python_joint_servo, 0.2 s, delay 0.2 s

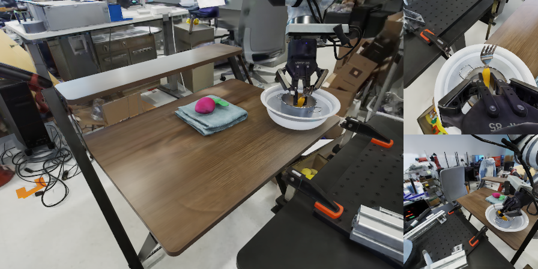R joints 1 47 -26 -98 34 102 6, 488 -114 76, -42 45 -79, 74 68 0, 19. Camera 207 465 381, 64 -51 -58, -64 -77 -2
arm.servo_j([0.025, 0.818, -0.446, -1.709, 0.592, 1.775, 0.097])
arm.gripper.move(0.019)

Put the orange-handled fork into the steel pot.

arm.gripper.move(0.036)
